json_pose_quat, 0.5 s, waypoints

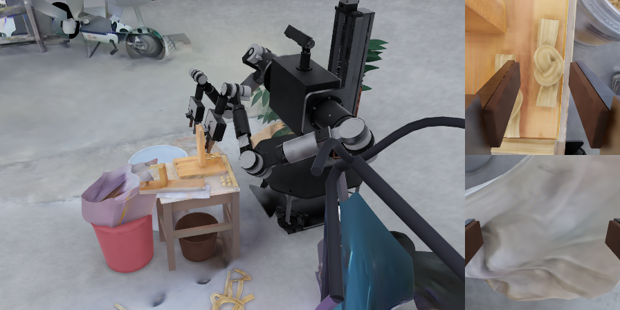R 403 -464 355, 23 2 -97, 0 -100 -3, 74. L 448 -12 511, 31 -1 -95, -4 -100 0, 29. Camera 868 1477 1529, -28 -78 -56, -94 34 0
{"right": {"position": [0.403, -0.464, 0.355], "rotation": [0.012, -0.993, 0.003, -0.117], "gripper": 0.074}, "left": {"position": [0.448, -0.012, 0.511], "rotation": [0.001, 0.988, -0.022, 0.155], "gripper": 0.029}}

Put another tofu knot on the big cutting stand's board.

{"left": {"position": [0.409, 0.021, 0.548], "rotation": [0.047, 0.939, -0.308, 0.148], "gripper": 0.030}}
